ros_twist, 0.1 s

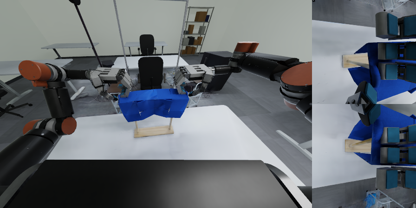R 533 -180 388, -5 5 -100, -47 -88 -2, 10, tips -98 -72 131, -89 -95 124, -63 -110 120, -30 -112 101. L 502 197 387, -4 -6 -100, 58 -81 2, 9, tips -99 72 131, -87 96 122, -60 109 118, -27 108 91. Base. Head 0 43. Camera 122 -2 707, 72 0 -70, 0 -100 0

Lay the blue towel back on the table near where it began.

right_twist: {linear: {x: 0.000, y: -0.004, z: 0.018}, angular: {x: 0.00, y: 0.00, z: 0.00}}
right_gripper: {position: 0.008}
right_thumb: {thumb_x: 0.000, thumb_y: 0.000, thumb_z: 0.000}
right_index: {index_x: 0.000, index_y: 0.000, index_z: 0.000}
right_middle: {middle_x: 0.000, middle_y: 0.000, middle_z: 0.000}
right_ring: {ring_x: 0.000, ring_y: 0.000, ring_z: 0.000}
left_twist: {linear: {x: 0.002, y: 0.003, z: 0.025}, angular: {x: 0.00, y: 0.00, z: 0.00}}
left_gripper: {position: 0.007}
left_thumb: {thumb_x: 0.000, thumb_y: 0.000, thumb_z: 0.000}
left_index: {index_x: 0.000, index_y: 0.000, index_z: 0.000}
left_middle: {middle_x: 0.000, middle_y: 0.000, middle_z: 0.000}
left_ring: {ring_x: 0.000, ring_y: 0.000, ring_z: 0.000}
cmd_vel: {linear: {x: 0.000, y: 0.000}, angular: {z: 0.00}}
head: {pan: 0.00, tilt: 0.00}
